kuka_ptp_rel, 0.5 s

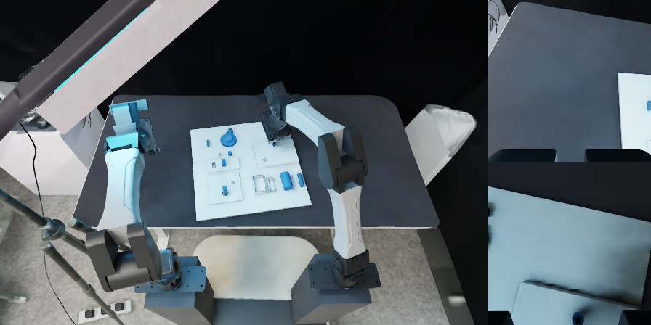R joints 21 125 103 -43 0 0, 454 -76 66, 40 15 -90, 35 -94 0, 28. L joints 12 73 65 -36 0 0, 329 317 197, 70 15 -70, 21 -98 0, 0. Camera -194 41 917, 55 -1 -84, -2 -100 0

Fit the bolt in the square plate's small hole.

R: PTP_REL {A1 -0.48, A2 -0.04, A3 -0.90, A4 -0.90, A5 0.02, A6 -0.01}
R: GRIP(28.4)
